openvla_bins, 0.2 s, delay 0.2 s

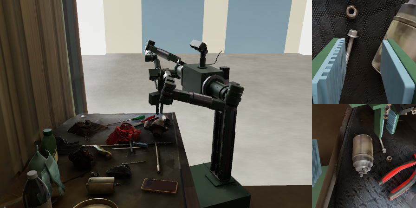R 39 -126 2060, 14 82 -55, -99 5 -16, 66. L 22 56 1955, -5 89 45, 83 -21 52, 25. Camera 818, 0 -94 -34

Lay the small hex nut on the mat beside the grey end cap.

128 128 128 128 128 128 195 144 113 107 141 122 140 73
